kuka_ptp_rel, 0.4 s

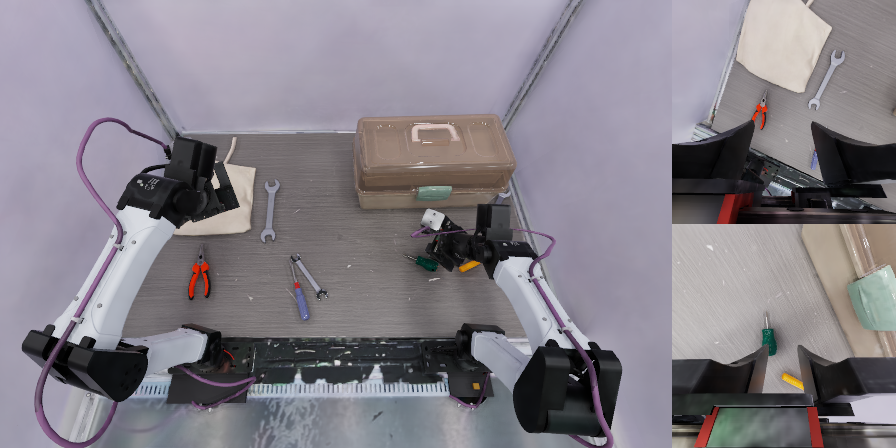R joints -4 60 35 -32 -33 -59, 253 -256 96, 49 51 -70, 84 -49 23, 48. L joints -16 72 79 -64 -28 -31, 282 294 248, 58 31 -75, 42 -91 -5, 90. Camera -112 -5 864, 49 1 -87, 0 -100 -1

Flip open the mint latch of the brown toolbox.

R: PTP_REL {A1 6.01, A2 3.95, A3 7.18, A4 8.35, A5 16.79, A6 24.82}
R: GRIP(44.3)
